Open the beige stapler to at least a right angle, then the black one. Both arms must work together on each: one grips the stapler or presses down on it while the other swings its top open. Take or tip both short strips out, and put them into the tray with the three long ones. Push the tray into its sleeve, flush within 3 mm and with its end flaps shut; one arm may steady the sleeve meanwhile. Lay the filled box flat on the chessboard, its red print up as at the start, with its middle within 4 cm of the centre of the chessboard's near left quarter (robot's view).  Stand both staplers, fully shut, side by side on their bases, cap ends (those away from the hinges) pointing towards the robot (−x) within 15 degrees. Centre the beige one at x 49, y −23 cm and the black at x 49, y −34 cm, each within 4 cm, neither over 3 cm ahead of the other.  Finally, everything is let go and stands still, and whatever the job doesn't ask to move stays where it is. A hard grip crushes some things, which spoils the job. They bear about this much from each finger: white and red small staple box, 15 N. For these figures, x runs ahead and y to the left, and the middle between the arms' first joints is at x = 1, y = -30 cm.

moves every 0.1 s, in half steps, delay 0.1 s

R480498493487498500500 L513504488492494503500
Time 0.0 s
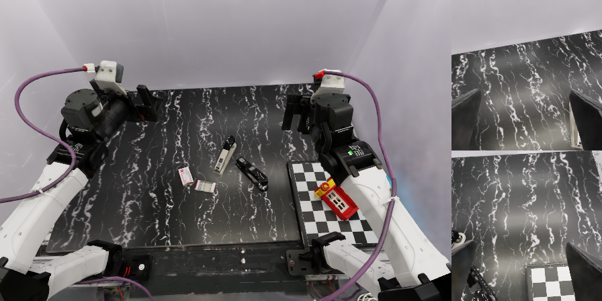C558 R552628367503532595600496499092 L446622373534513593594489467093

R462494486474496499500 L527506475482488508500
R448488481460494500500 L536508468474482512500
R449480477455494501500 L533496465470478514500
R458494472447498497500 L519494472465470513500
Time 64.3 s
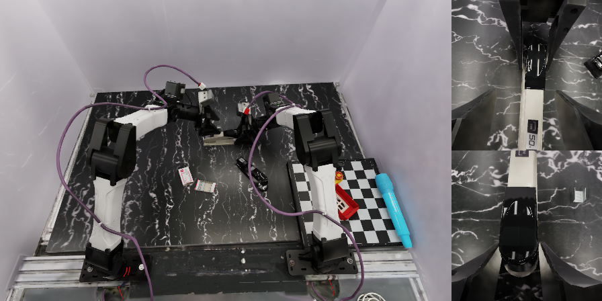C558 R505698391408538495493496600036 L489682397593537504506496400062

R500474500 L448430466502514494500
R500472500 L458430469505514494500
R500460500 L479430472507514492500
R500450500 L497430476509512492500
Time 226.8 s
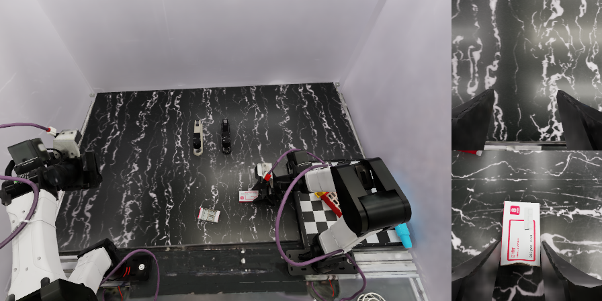C558 R519699330410543500497494600040 L399663333501576564600497502066

R498500477493496508500
R499500483495498506500
R498500487
R498500493
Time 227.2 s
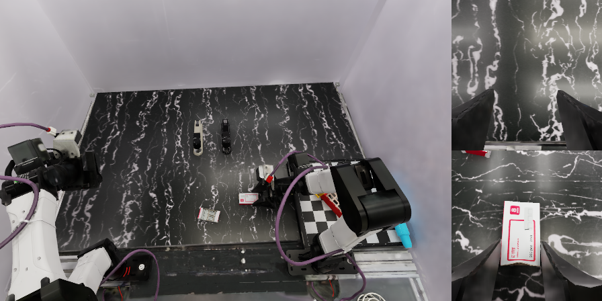C558 R519699328408540498496495600040 L399663333501576564600497502066

hold
hold
hold
L525502495502508501500
L552506492503514500500
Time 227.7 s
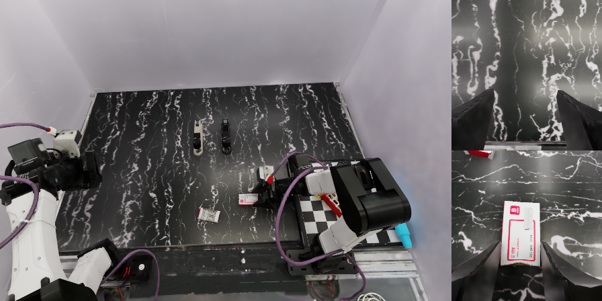C558 R519699328408540498495495600040 L399663333502577564600497501066

L577514487503528500500
L585514484506536500500
L578514483506542500500
L577518484504546498500
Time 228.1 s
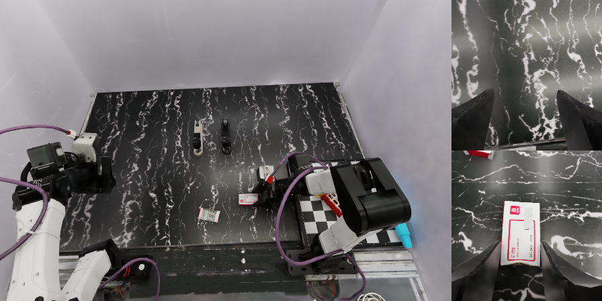C558 R519698328408540498496496600040 L411666331513576564598498483066

L576518486503550497500
L577518487505554497500
L577518487507556495500
L574516487507558495500
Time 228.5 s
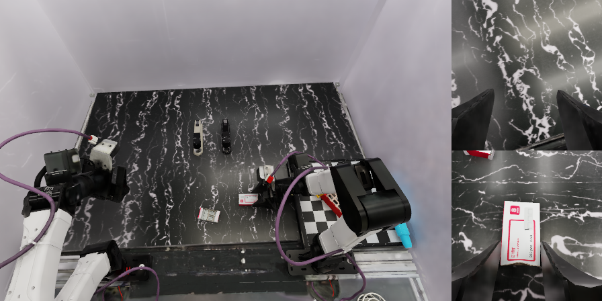C558 R519698328408540498496496600040 L421670329528576559592497460066

L574512490510560495500
L575510493511560494500
L576512494511560494500
L576514494509560492500
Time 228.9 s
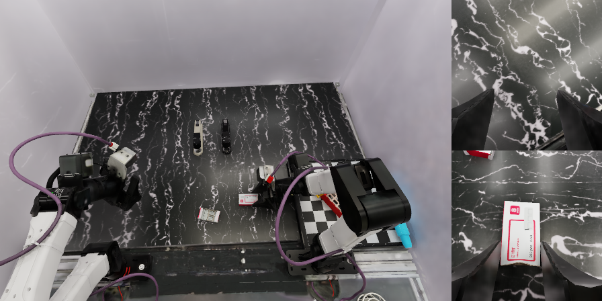C558 R519698328408540498496496600040 L431674326544575550578497437066

L575514496509560492500
L573516495509560492500
L575514493509560489500
L577514493509560489500
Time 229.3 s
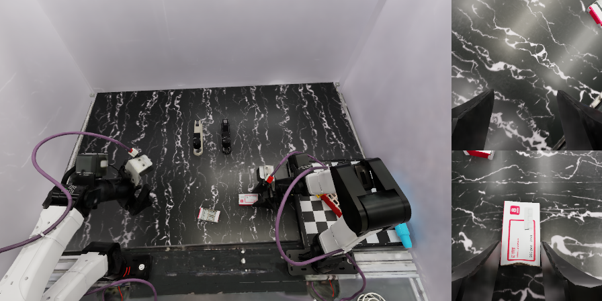C558 R519698328408540498496496600040 L440678325557574536557496418066

L577514493509560489500
L579514491509560489500
L579514491509560487500
L580514490509560487500
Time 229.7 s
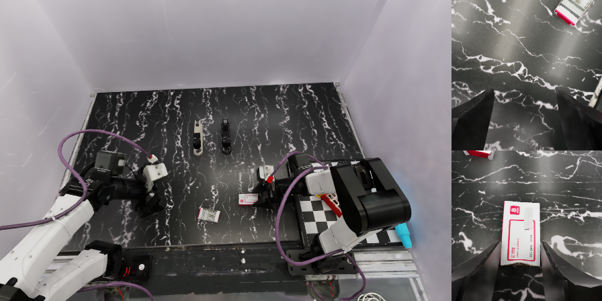C558 R519698328408540498496496600040 L450682323566573519532495405066

L581514488507560485500
L583512487507560485500
L586510489507558485500
L583500495510552482500
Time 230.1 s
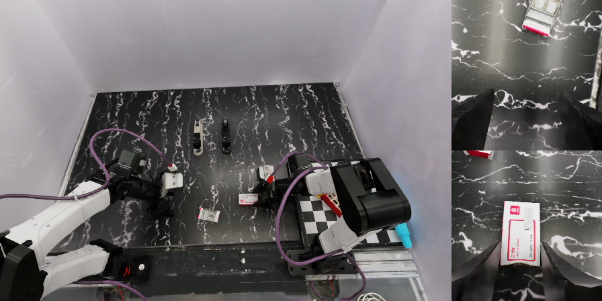C558 R519698328408540498496496600040 L459689320569573497505491400066

L577492503510544482500
L567484508511532481500
L560480510510524482500
L553480506509518484500
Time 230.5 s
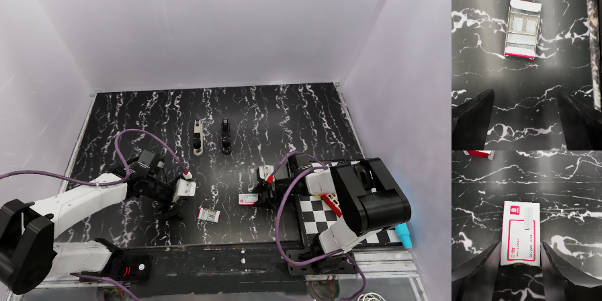C558 R519698328408540498496496600040 L467692319569571486487493401066

L547480506505516485500
L543478508505512485500
L542478507503510487500
L540478506503510487500
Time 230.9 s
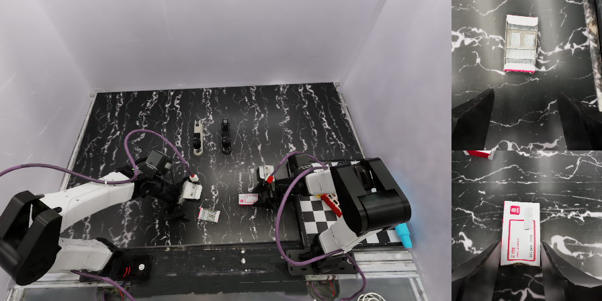C558 R519698328408540498496496600040 L471693319569570483482494402066

L539480504502510489500
L534480506499508489500
L529478506499506489500
L523476507499504489500
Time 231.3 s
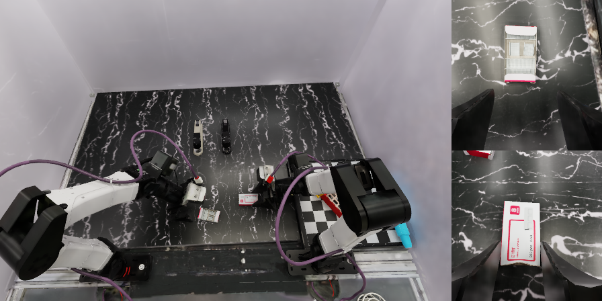C558 R519698328408540498496496600040 L473694319569570482479495402066

L522474505499504489500
L520474504499504489500
L520476504499504489500
L517478502499502492500
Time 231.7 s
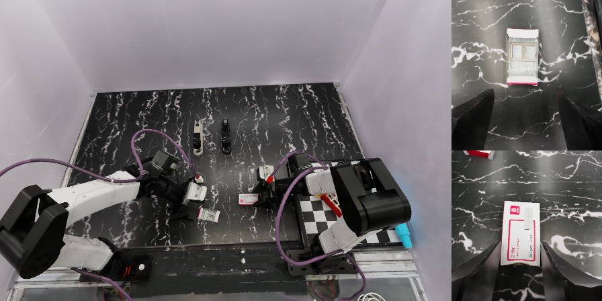C558 R519698328408540498496496600040 L475692319570569482478496403066

L511488499500502494500
L504494498
hold
hold
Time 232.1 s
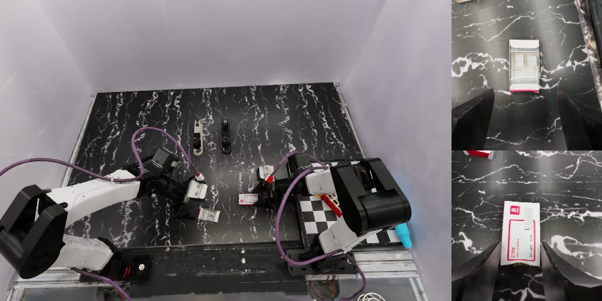C558 R519698328408540498496496600040 L476691319572567480477496403066

hold
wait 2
L503520500
L506534500
L507546498
